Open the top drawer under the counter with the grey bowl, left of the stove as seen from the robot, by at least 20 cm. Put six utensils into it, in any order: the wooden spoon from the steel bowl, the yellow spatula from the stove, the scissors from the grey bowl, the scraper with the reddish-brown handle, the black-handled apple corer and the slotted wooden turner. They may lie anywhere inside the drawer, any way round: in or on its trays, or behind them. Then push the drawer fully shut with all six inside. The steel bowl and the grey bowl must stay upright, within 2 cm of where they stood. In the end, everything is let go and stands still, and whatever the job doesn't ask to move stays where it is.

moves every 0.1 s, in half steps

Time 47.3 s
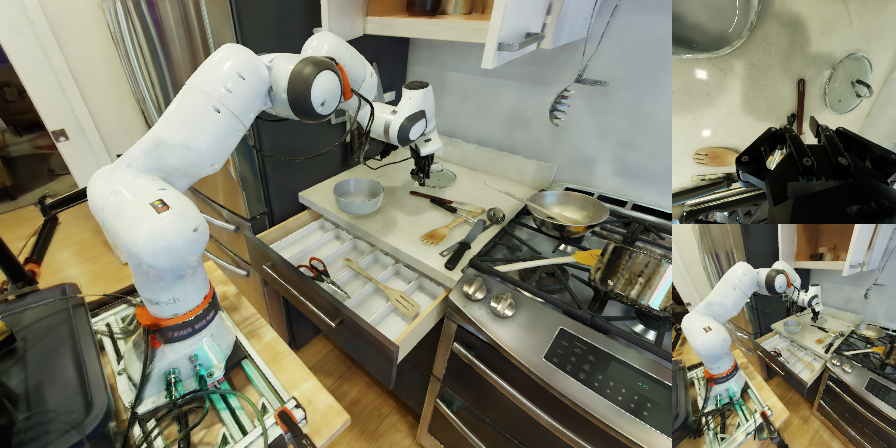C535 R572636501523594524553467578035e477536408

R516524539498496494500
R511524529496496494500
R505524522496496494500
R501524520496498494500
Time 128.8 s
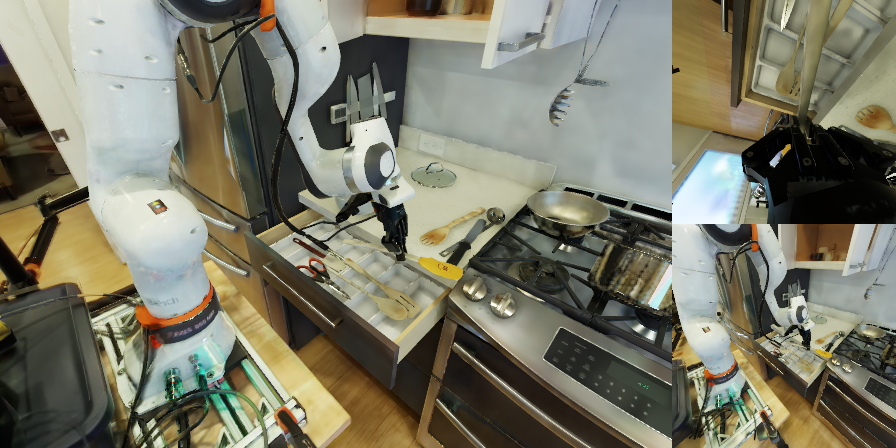C535 R535642409526595484544503590017e456495377

R343528508500534504490
R365554507500536504490
R384578506498536504490
R416604506498536504490
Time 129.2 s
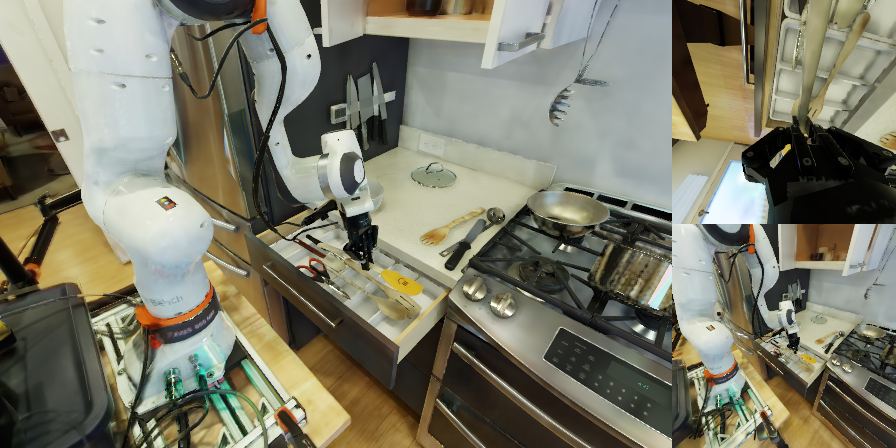C535 R515651409520596478559506581017e453496381

R443626509498534504490
R473628513500528504490
R495624518502522502490
R509604522504516500490
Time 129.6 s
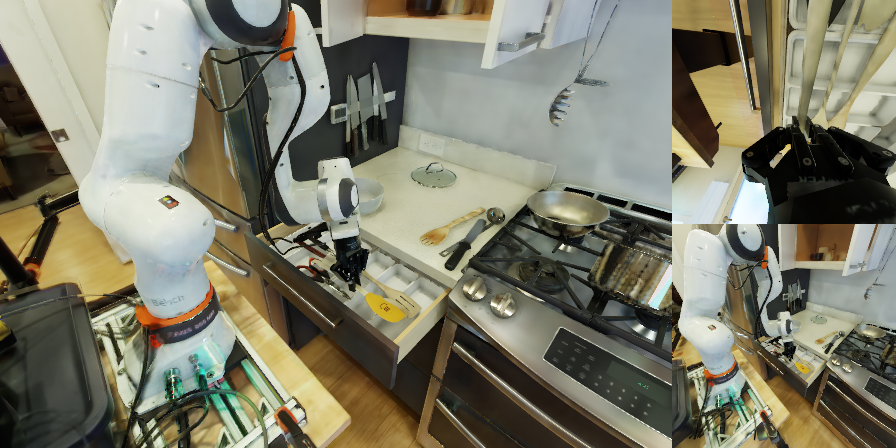C535 R508669407514595472568511572017e460505393

R511586527506510498490
R511564529506508498490
R509548526506506498490
R509534526506504496490
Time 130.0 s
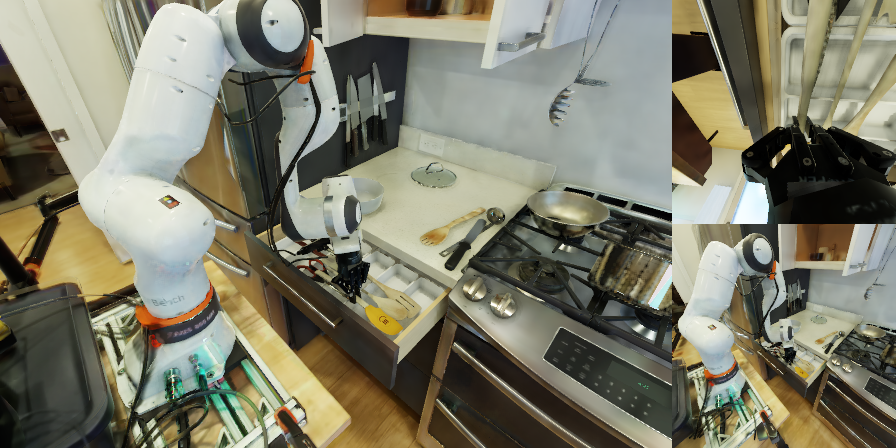C535 R508680408513595471570512571017e465514401

R509526524508504496490e501526526
R507514524508504496490
R505506522506504498490
R503500522506504498490
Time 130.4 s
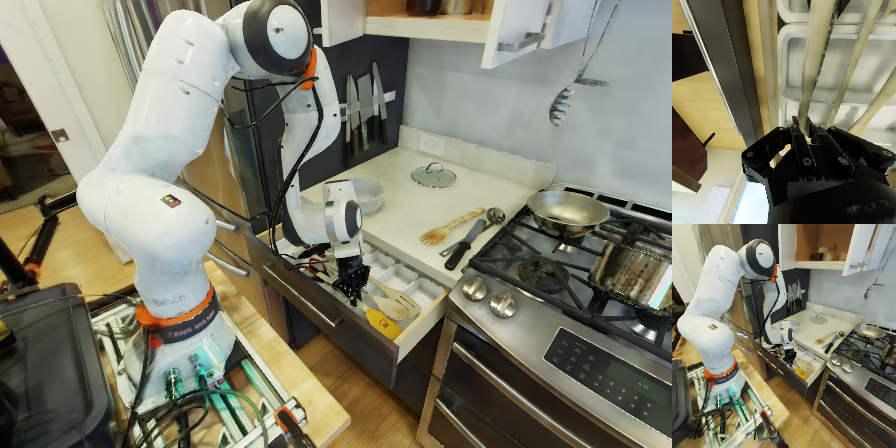C535 R509682408513595472570511571017e466517403

R503496522506504498490
R501496520506504498490
R501496520506504498490
R501496518506502498490
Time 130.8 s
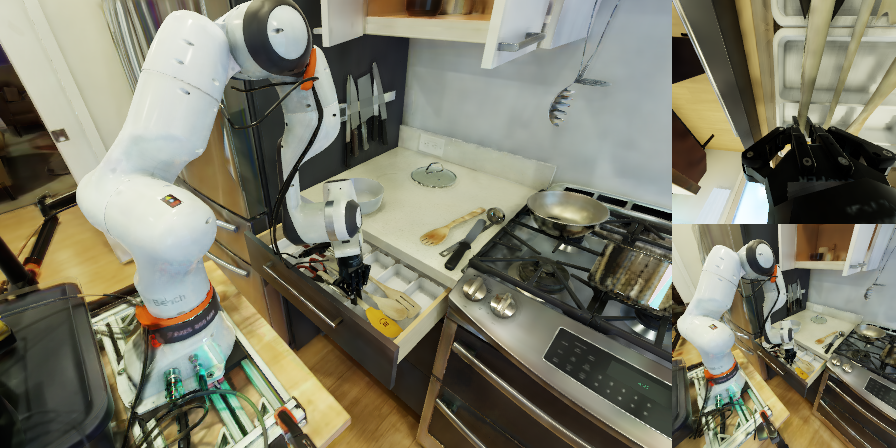C535 R509682409514595473570510570017e466517404

R499496512
R500496506
hold
hold
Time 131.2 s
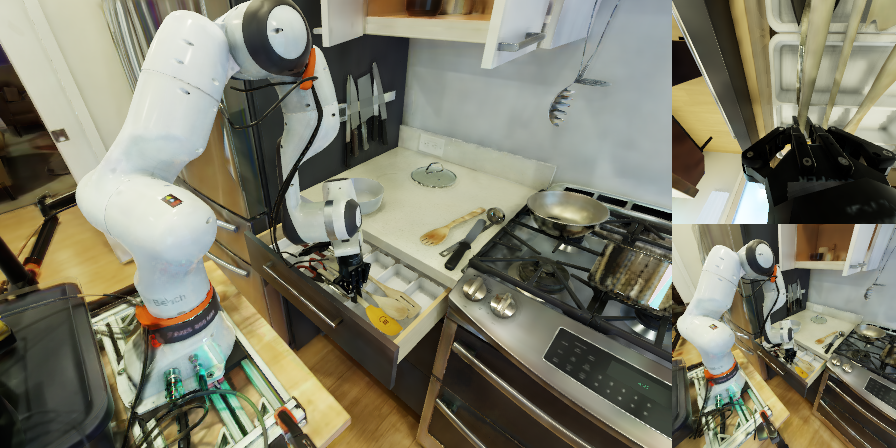C535 R509682411514596474571509570017e465517404

hold
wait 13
R500498500500500500515
R500500498500500500515
R500500498500500500515
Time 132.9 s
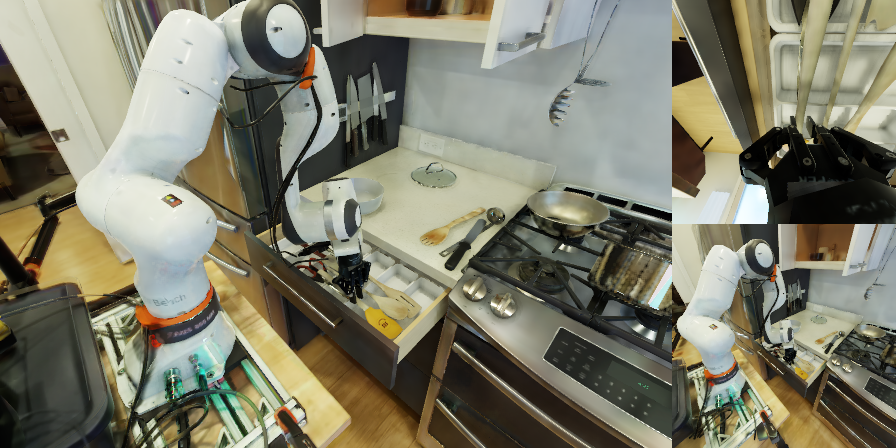C535 R509682411514596474571508570024e465517404

R500500498500500500507
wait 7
R500476502
R500450504
R492410504498494504500
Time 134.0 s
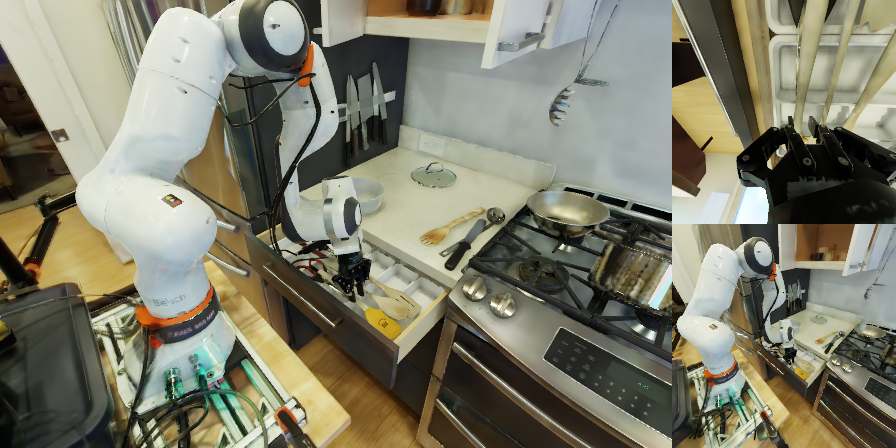C535 R510679411514596475571507570032e464514402

R486378501496488506500
R466374492491474514492
R453382483489462517492
R432408468487456523490
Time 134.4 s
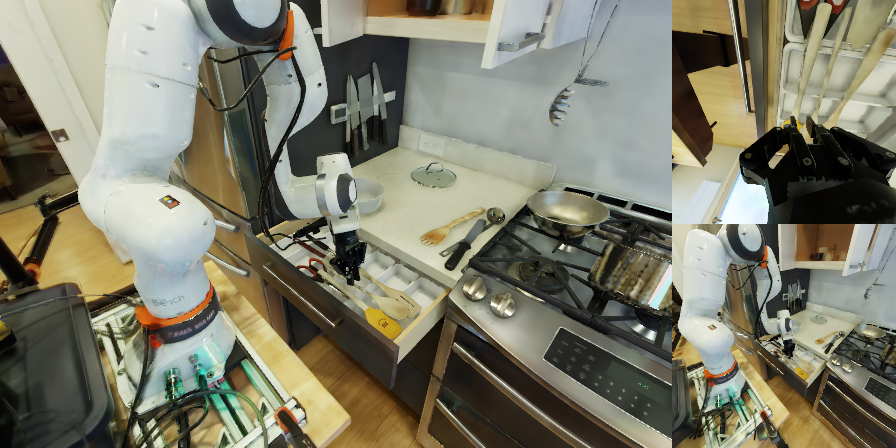C535 R506664412514596474561512578024e458503391

R418430460487452523495
R400456451487450525490
R393472446485448525495
R389484444485448523490
